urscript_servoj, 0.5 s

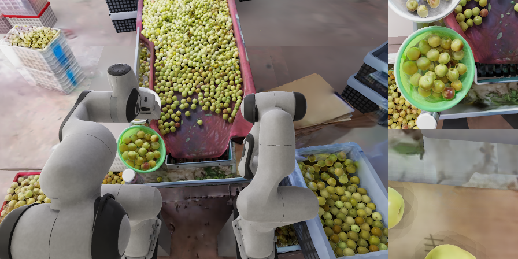R joints 2 55 -13 -142 -25 208 -29, 378 -295 25, 15 1 -99, 99 5 15, 38. L joints 0 -39 0 -158 0 120 46, 334 252 470, 3 1 -100, -1 -100 -1, 78. Camera -200 28 1242, 54 -1 -84, 1 -100 2
servoj([0.0326, 0.9681, -0.2209, -2.4858, -0.4412, 3.6354, -0.5046]) # right
rq_move(130) # right
servoj([0.0039, -0.6870, 0.0016, -2.7578, 0.0087, 2.1009, 0.7982]) # left
rq_move(0) # left

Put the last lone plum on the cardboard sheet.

servoj([0.0252, 0.8541, -0.2237, -2.5573, -0.4609, 3.5919, -0.5088]) # right
rq_move(103) # right
